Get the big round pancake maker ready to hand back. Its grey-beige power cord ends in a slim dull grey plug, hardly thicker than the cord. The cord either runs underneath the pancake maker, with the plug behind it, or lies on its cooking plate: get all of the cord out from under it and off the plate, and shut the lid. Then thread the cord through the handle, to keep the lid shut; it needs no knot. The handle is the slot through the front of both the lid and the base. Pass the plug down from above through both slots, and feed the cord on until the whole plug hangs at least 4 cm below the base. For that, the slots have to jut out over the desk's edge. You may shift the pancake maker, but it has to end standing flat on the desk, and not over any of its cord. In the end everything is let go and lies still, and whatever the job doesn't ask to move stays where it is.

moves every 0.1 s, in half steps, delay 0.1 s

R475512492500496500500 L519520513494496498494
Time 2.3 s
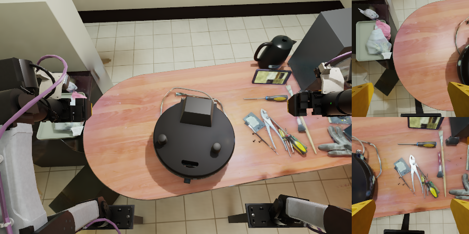C563 R594636329497589546600501505093 L418633325499587549600501501093

R451526481500494500500 L538540524488492495494
R436532474500494500500 L548556531484488493500
R434524470506496500493 L546562537482482493493
R440518474510500499493 L543560539484478495493
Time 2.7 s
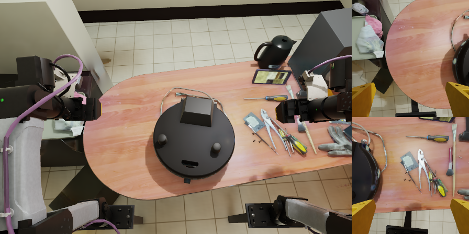C563 R585642326493590542599502512092 L426639327502590543600498499086

R444520477508502500500 L541554540486476495500
R443524482508502500500 L541556540486476495493
R443526482508504500500 L543558539486476495493
R445526481508504500500 L542558537486478497500
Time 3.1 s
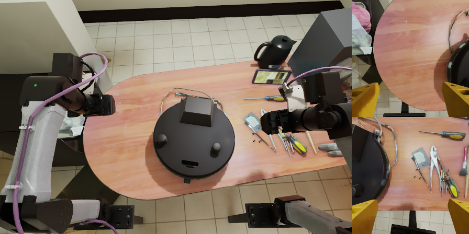C563 R574647321491590542598501519087 L434648333502594534600495506077

R445522481510506501493 L546562537484478495493
R445522483510506501493 L546562537484476495493
R445522483508506502500 L544560535484478495500
R445524485508506502500 L546556537484478497493
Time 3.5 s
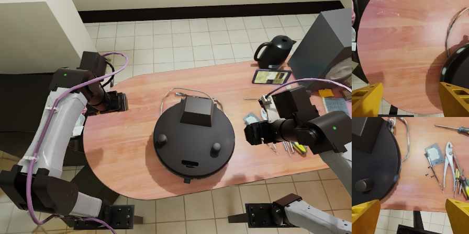C563 R562653316489591541597500524080 L442658339503597524599493513068

R443526485510506501500 L549552539486478495493
R445526485508506502500 L551546541488480495500
R443526485508506503493 L553546541488480495493
R441526488508506503493 L557546541488480493493
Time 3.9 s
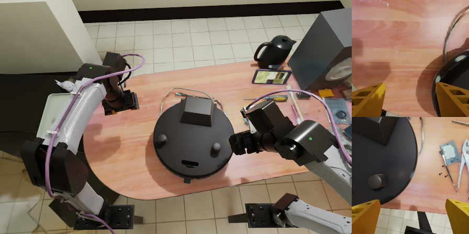C563 R551659311488590541596500529079 L450668344503599515598494521060

R441532490506506502500 L556546537486480493500
R439536490506506500500 L558550534483480491493
R437536490506506500500 L560550532481482489493
R439534488506504502500 L560550528481482489500
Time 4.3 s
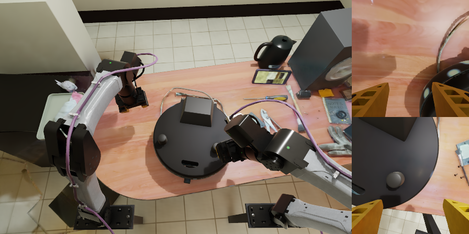C563 R540664307486590541594500533074 L458677351503600508596494529050

R464522498506508502500 L562552526479482489493
R486510507506510502500 L563552522477482489493
R501500512506510502500 L559550516475484490500
R505500510506508500500 L542538497478488493500
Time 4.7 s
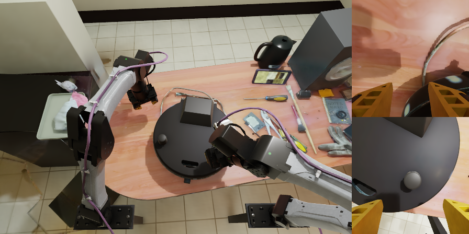C563 R533667304484590541594501534074 L467686360508600504593491535042

R506502508504508498500 L533532486476488495493
R506502508504506498500 L529524482476490495493
R506502506504506498500 L529524488478490495500
R504504504 L525528482476492497500
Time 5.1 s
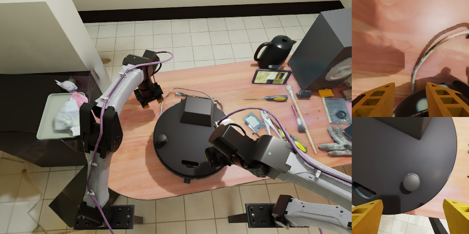C563 R534667305485589543595501532074 L472690363511599501591490539036

L521524477476492497500
L518520475478492499500
L516518473478494499500
L516518475478494499500
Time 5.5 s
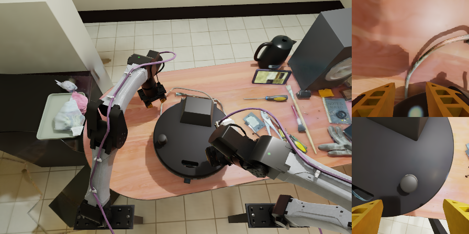C563 R534667306487589544595500530074 L475694365512599498590490542036

L516520475478494499500
L514520471478494499500
L510514467480496499500
L506510468482496501500
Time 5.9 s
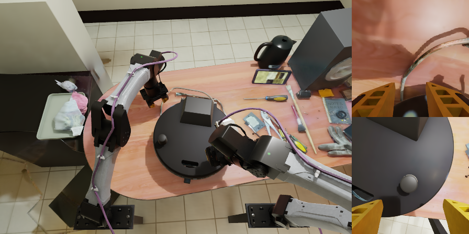C563 R534668306487589544595499530074 L477695366513599496589490544036

L504506470482498501500
L504506470482498501500
L504508470482498501500
L504510468482498501500
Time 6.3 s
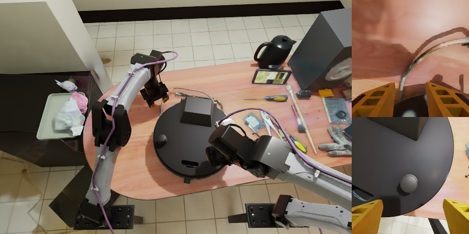C563 R534668306487589544595499530074 L477695366513599496589490544036

L502510470484498501500
L501504478490498501500
L499500488494498500500
L498500494
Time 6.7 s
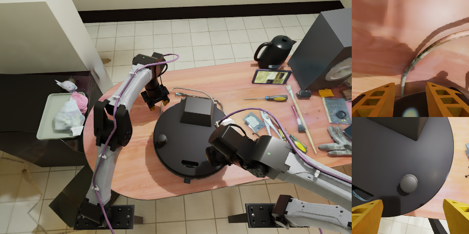C563 R534668306487589544595499530074 L477697363513599490589493545036

L498500496
hold
hold
hold
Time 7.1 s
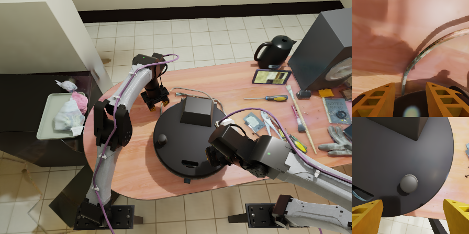C563 R534668306487589544595499530074 L477696362513598488589494546036

R494520506500498500489 L504526498
R491536513500498500489 L508548496
R489546515500498500494 L510560495
R485532515 L515540509510502497500
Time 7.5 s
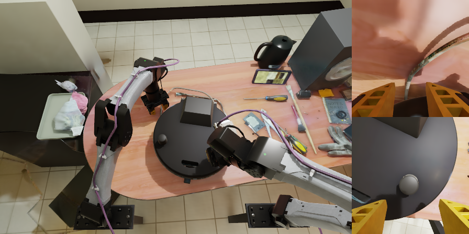C563 R534672306488589543595498530063 L477702359511598483589498546036

R485522519502498504494 L517526521516502495500
R485518521502498504494 L515520523516500495500
R489520519 L513518519514500495500
R491518515 L513522519514500495500
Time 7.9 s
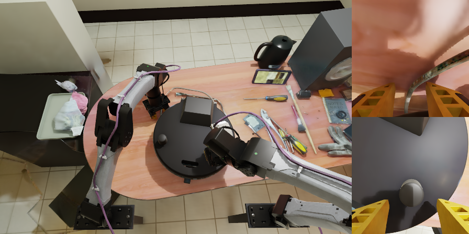C563 R533677308488589544596498529058 L477707358511598483589498546036

R493512512500496504494 L513522517512500495500
R493512510500496504494 L513522517510500495500
R493514510 L513522517510502495500
R493516510 L513522517510502495500
